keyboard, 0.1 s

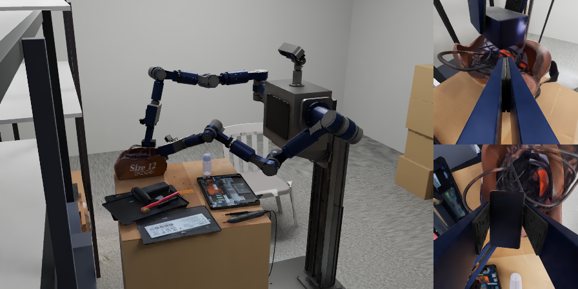R -309 660 1851, -21 96 -16, 0 16 99, 36. L -260 698 1829, -74 41 53, 59 1 81, 0. Camera 829, 0 34 94, 100 0 0

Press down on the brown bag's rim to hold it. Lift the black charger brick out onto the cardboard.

R> d15 r3 w4 q1 x14
